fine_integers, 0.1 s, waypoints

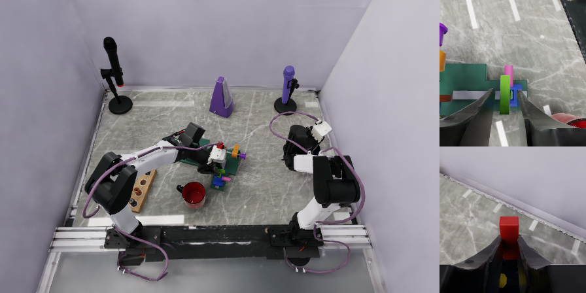R 370 -434 127, 49 -86 -16, -87 -49 1, 19. L 233 -16 122, -22 -83 -50, -97 26 0, 29. Camera -165 17 978, 51 -4 -86, -2 -100 3
36983,-43433,12696,17281,-9977,14613,1879,23334,-1552,12249,13406,-17425,7686,2942

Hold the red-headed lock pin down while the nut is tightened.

36987,-43384,12375,17536,-9978,14470,0,23299,-1604,12344,13378,-17421,7619,3043
